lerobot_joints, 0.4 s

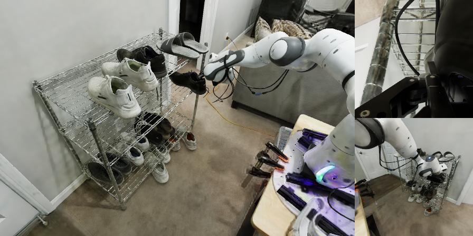R joints -36 83 20 -61 3 181 -40, 792 -343 -61, 65 -12 -75, 7 99 -9, 11. Camera 220 673 661, 42 -58 -70, -79 -61 4
{"j1.pos": -35.8, "j2.pos": 83.3, "j3.pos": 20.2, "j4.pos": -61.4, "j5.pos": 3.5, "j6.pos": 181.5, "j7.pos": -39.8, "grip.pos": 12}

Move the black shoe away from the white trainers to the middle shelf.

{"j1.pos": -33.4, "j2.pos": 85.9, "j3.pos": 18.5, "j4.pos": -56.6, "j5.pos": 3.7, "j6.pos": 179.6, "j7.pos": -38.9, "grip.pos": 0}
